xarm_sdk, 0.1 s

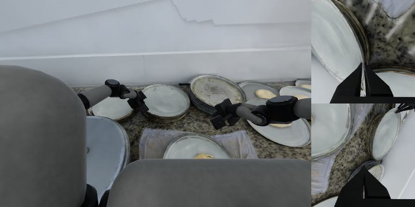R 417 -213 166, 49 36 -80, 64 48 61, 0. L 557 144 71, 19 -30 -93, -49 79 -36, 6. Base. Camera 63 60 609, 70 0 -72, 0 -100 -1
right.set_servo_cartesian([417.3, -212.5, 165.8, 142.7, 0.1, 126.6])
right.set_gripper_position(0)
left.set_servo_cartesian([556.9, 143.5, 70.5, -158.9, 0.2, -147.9])
left.set_gripper_position(55)
base.move(0.0, 0.0, 0.0)

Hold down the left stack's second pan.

right.set_servo_cartesian([417.2, -212.5, 165.7, 142.7, 0.1, 126.6])
left.set_servo_cartesian([554.1, 144.9, 65.1, -159.9, 0.3, -147.8])
left.set_gripper_position(177)
